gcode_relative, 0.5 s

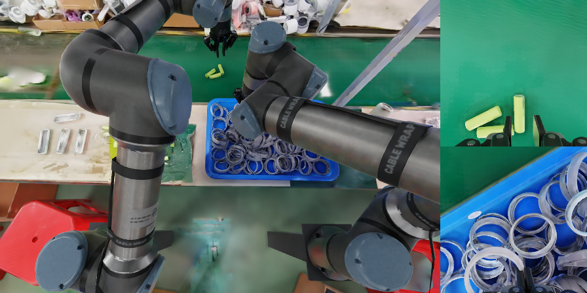R 453 -98 106, 0 0 -100, -50 -87 0, 4. L 748 4 79, 0 0 -100, 26 -97 0, 23. Camera 69 3 747, 36 0 -93, 1 -100 0

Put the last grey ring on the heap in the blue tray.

T1 G91 G1 X0.9 Y0.4 Z-25.2 A0.0 B0.0 C0.0 S0.2
T2 G91 G1 X-0.4 Y0.0 Z-52.8 A0.0 B0.0 C0.6 S23.1
